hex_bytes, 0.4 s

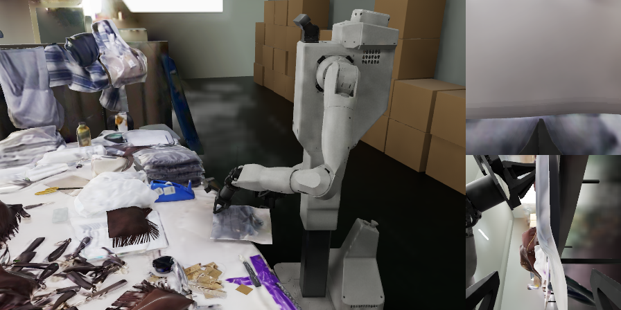R 133 919 1820, -63 -1 -78, 0 100 -1, 80. L -80 903 1703, -50 87 1, 2 0 100, 0. Base. Camera 940, 0 34 94, 100 0 0

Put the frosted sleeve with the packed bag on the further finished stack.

8118108127F17F78051CD81C7FD7D97FE802807FFF800800800
